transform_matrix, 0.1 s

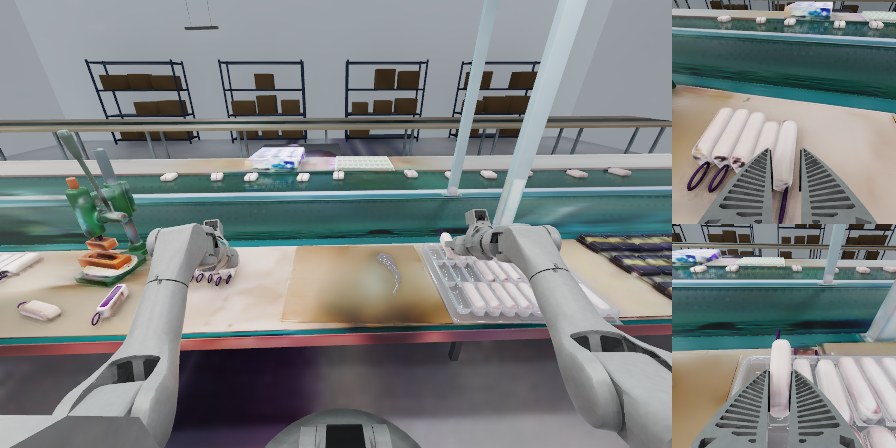R 552 -383 78, 84 -2 -54, -2 -100 0, 27. L 490 370 54, 74 18 -65, 24 -97 0, 36. Base. Camera -242 23 571, 89 -1 -46, -1 -100 0
right matrix: 0.538 -0.024 0.842 0.552 -0.011 -1.000 -0.021 -0.383 0.843 0.002 -0.539 0.078; gripper: 0.027
left matrix: 0.628 0.239 0.741 0.490 0.155 -0.971 0.183 0.370 0.763 0.000 -0.646 0.054; gripper: 0.036
base: 0.000 0.000 0.000

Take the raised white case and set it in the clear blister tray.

right matrix: 0.540 -0.023 0.841 0.550 -0.011 -1.000 -0.021 -0.382 0.841 0.002 -0.540 0.073; gripper: 0.021
left matrix: 0.627 0.239 0.741 0.493 0.155 -0.971 0.182 0.370 0.763 0.000 -0.646 0.050
